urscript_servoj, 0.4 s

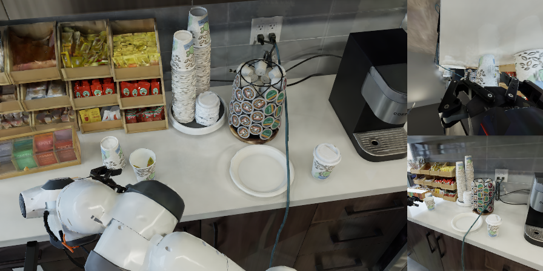R joints 56 48 -20 -90 -48 105 129, 611 226 75, 36 -82 -44, 91 42 -5, 88. Camera -189 200 1138, 64 -18 -74, -27 -96 0
servoj([0.9762, 0.8448, -0.3576, -1.5628, -0.8402, 1.8410, 2.2515])
rq_move(0)

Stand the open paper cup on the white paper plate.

servoj([0.9736, 0.8893, -0.3705, -1.5326, -0.8693, 1.8724, 2.2875])
